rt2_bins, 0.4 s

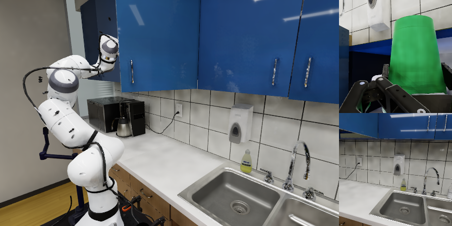R 515 298 709, 75 -50 -43, 56 83 -1, 74. Camera -239 -634 675, 67 70 -23, 72 -69 0

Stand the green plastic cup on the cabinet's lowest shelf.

0 131 142 140 129 127 143 154
